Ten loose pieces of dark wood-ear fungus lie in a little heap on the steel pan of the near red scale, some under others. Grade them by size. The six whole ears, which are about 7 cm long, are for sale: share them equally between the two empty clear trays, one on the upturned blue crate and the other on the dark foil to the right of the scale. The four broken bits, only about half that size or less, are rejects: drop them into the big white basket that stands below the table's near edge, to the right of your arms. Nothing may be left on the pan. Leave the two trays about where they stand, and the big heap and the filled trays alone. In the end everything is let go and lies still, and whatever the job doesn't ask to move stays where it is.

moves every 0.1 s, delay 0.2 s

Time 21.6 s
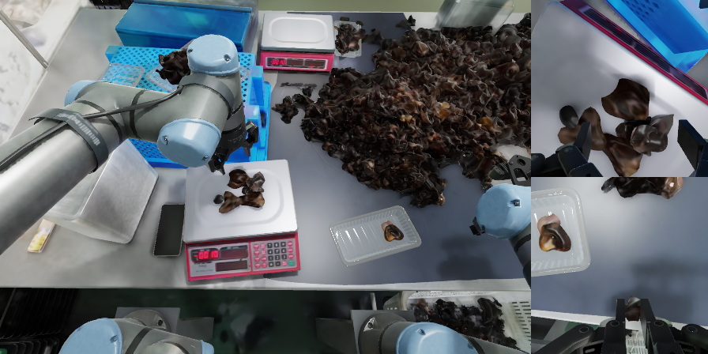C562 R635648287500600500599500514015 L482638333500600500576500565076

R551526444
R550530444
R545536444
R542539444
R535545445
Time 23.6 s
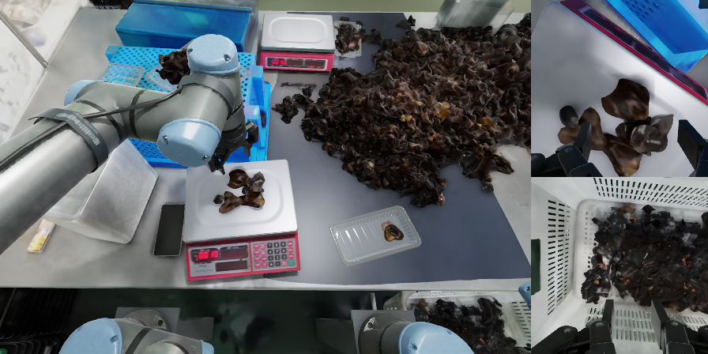C562 R674700226500600500599500514045 L482638333500600500576500565076

hold
hold
hold
hold
R499494504 L499507500500502500500
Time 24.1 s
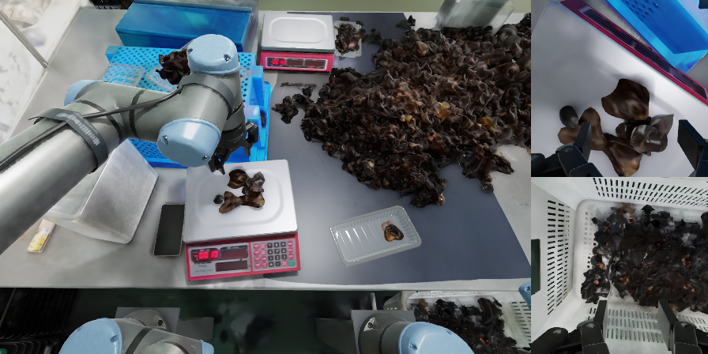C562 R674700226500600500599500514045 L482638333500600500576500565076

R498487509 L497514500500504500500
R496470522 L496530499500507500500
R494459530 L496540499499508500500
R492446541 L498539499499506500500
R490442544 L499530500
R485441549 L500521499
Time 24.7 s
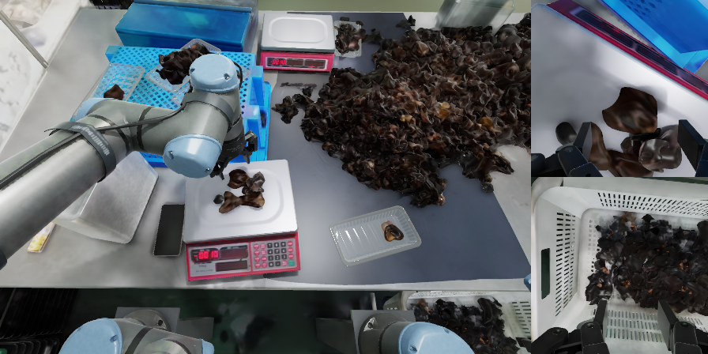C562 R671687235499600500599501514045 L481649333500600500582500558076

R480445550 L500518499
R472452552 L500513499
R468455553 L500511499
R461461554 L500507499
R458464555 L500504499
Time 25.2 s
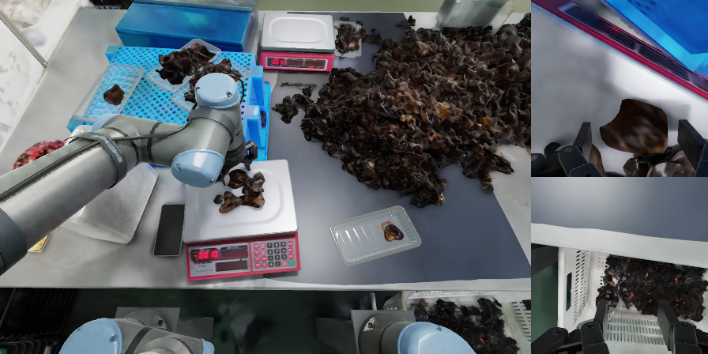C562 R661663258500600499599500514045 L481656333500600500582500557076

R454471554 L501502500500500500460
R452473554 L501502499500500500460
R449478553 L501502499500500500460
R447480553 L500501499499500500460
R445483552 L500501500500500500460
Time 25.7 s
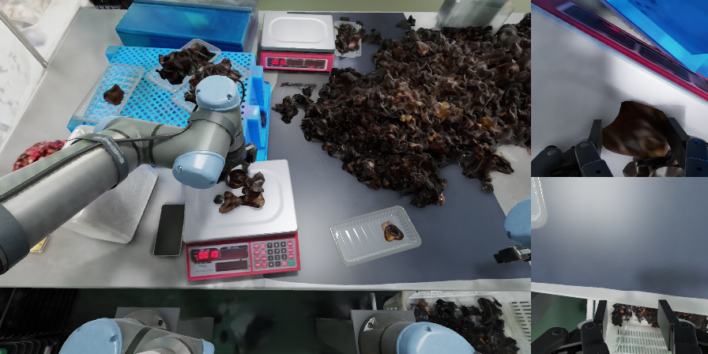C562 R641650282500600499599500514045 L481657333500600500582500557044

R444483551 L500501500500500500460
R442484548 L500498500500500500460
R440485546 L500494500
R437487542 L500488500
R434488540 L500484501
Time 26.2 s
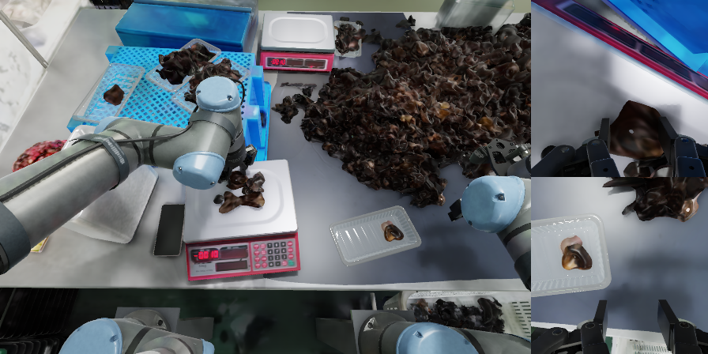C562 R615643304500600500599500514045 L481657333500600499582500557044

R431490533 L500471501
R429491528 L500461501
R426494517 L500461501
R425495510 L500469500
R429498503 L500484500
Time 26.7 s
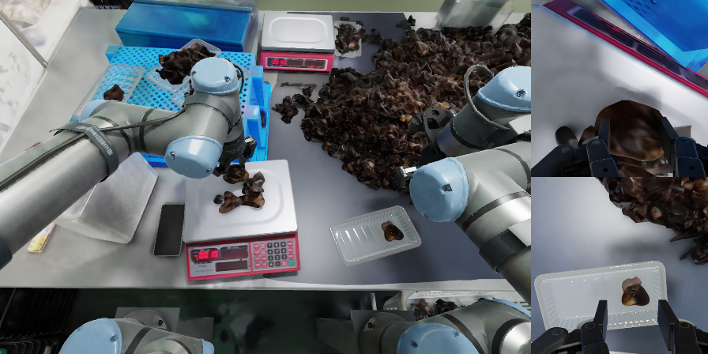C562 R585638318500600500599500514045 L481644333500600499582500557044

R435498500 L500492501
R452500499
R466499499
R485500501
R493499501
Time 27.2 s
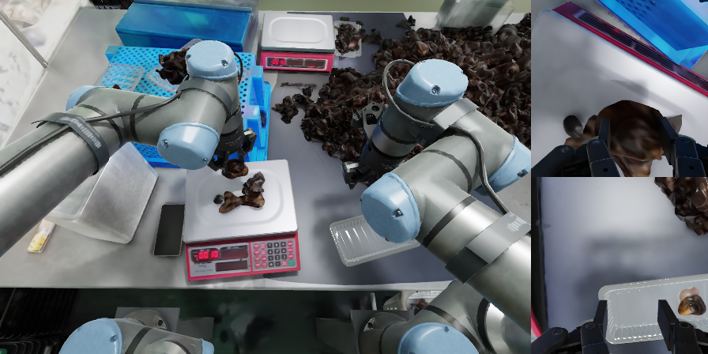C562 R559638318500600500599500514045 L481641333500600499582500557044

hold
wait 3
R491500500500498500492 L493495502
R482500500500496500492 L487491504
R461500499500490501492 L470481508
R447500499500484501500 L459474512500499500490
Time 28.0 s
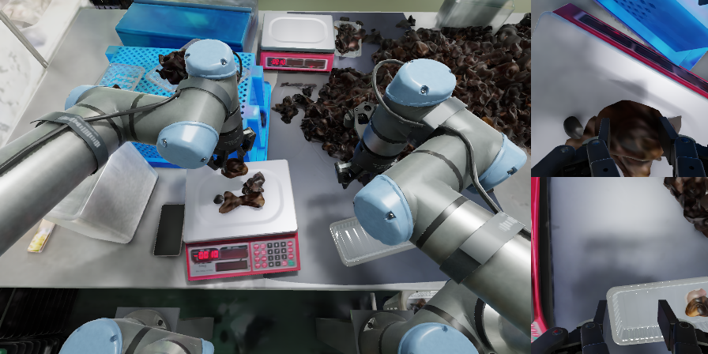C562 R555638319500600500599500516038 L479639334500600500582500558044

R431500498500475500500 L445465517
R425500498500470500500 L441463519
R421500498500466500500 L438464524500499500490
R421500498500464500500 L438467528
R421500498500463500500 L439472535500498500490
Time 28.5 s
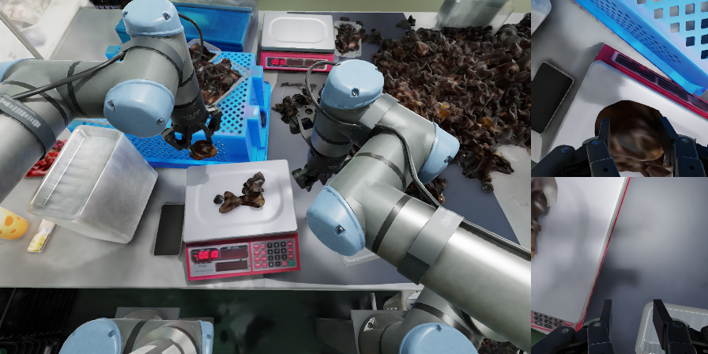C562 R526638318500600500586500551037 L456625342500600500581500558044

R421500498501462500500 L440476538
R422500498500464500500 L442482544
R421500497500466500500 L444485547500499500490
R427501498500472500500 L446490551
R432501497500477500500 L448492553500498500490
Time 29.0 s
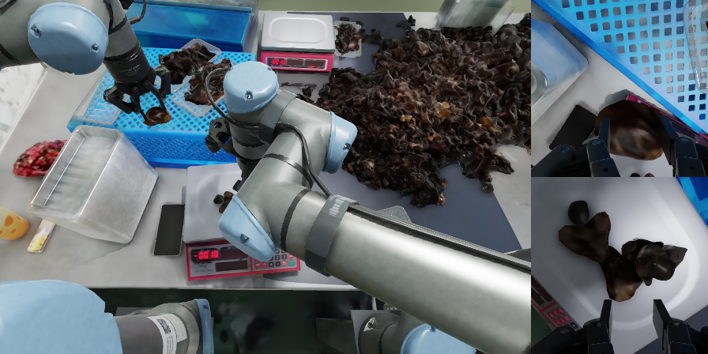C562 R490637318500600500545500590037 L429615360500600500580500560044

R452501499500485500500 L450496556
R466500499500491500500 L452499558
R485501499500496500500 L453503559500499500490
R493500499 L453506559
R500501499 L454512558
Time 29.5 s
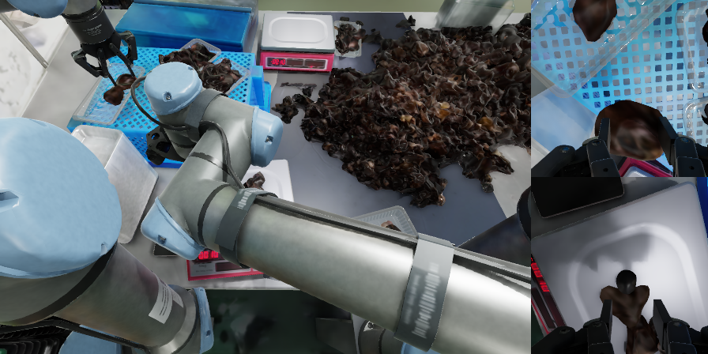C562 R469637317500600500522500597037 L407612386500600500579500562044

L455518557
L461534549
L466547542
L481553524
L492550511
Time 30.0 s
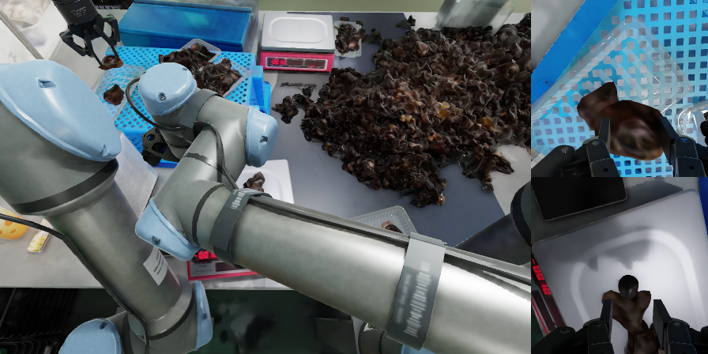C562 R469638317500600500522500598037 L388623410500600500578500562044

L500538500
L501528499
L501515499
L501512499
L501507500
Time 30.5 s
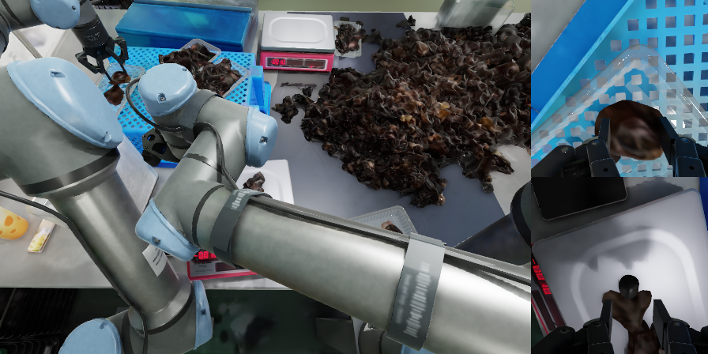C562 R469638317500600500522500598037 L386639413500600501578500562044

L501504500
L501502499499499500516
L501502499499499500516
L501502499499499500516
L501501500500500500510
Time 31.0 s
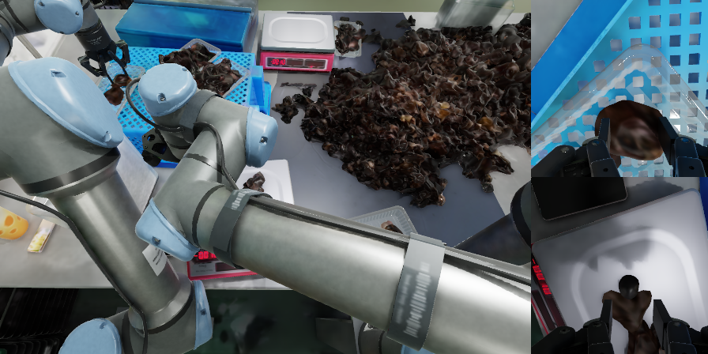C562 R469638317500600500522500598037 L386640413500600500578500563050

hold
hold
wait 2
R500507500500497500500 L500491499
R500514500500494500500 L500482498
R501529500500489500500 L501460495
